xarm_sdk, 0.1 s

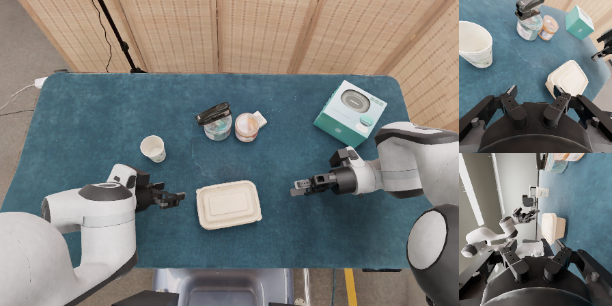R 417 -169 139, -24 96 -11, 3 -10 -99, 85. L 391 183 93, 38 -53 -76, -35 -84 41, 82. Camera 228 7 853, 37 2 -93, 9 -100 1
right.set_servo_cartesian([417.5, -169.2, 139.0, -96.2, -0.1, 14.2])
right.set_gripper_position(849)
left.set_servo_cartesian([391.0, 183.1, 92.5, 151.5, -30.0, -7.1])
left.set_gripper_position(823)

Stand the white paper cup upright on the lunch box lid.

right.set_servo_cartesian([417.7, -168.9, 138.9, -96.2, -0.1, 14.2])
right.set_gripper_position(848)
left.set_servo_cartesian([428.6, 295.0, 77.4, 157.4, -53.2, -22.3])
left.set_gripper_position(849)
